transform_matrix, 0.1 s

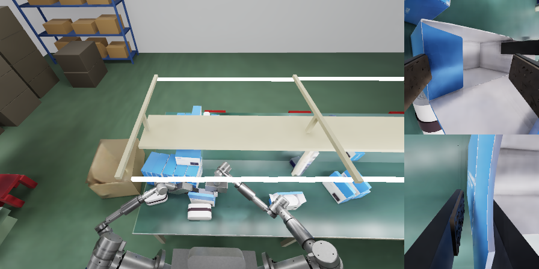R 463 -37 108, 0 2 -100, 9 100 2, 13. L 459 123 147, 14 -69 -72, -9 -73 68, 75. Camera -63 32 1364, 66 2 -75, 2 -100 -1
right matrix: -0.996 0.088 0.001 0.463 0.088 0.996 0.020 -0.037 0.000 0.020 -1.000 0.108; gripper: 0.013
left matrix: 0.987 -0.091 0.136 0.459 0.027 -0.727 -0.686 0.123 0.161 0.680 -0.715 0.147; gripper: 0.075

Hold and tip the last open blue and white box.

right matrix: -0.996 0.088 0.003 0.464 0.088 0.996 0.021 -0.037 -0.001 0.021 -1.000 0.108; gripper: 0.004
left matrix: 0.994 -0.068 0.090 0.449 0.023 -0.657 -0.753 0.168 0.111 0.750 -0.652 0.155; gripper: 0.078
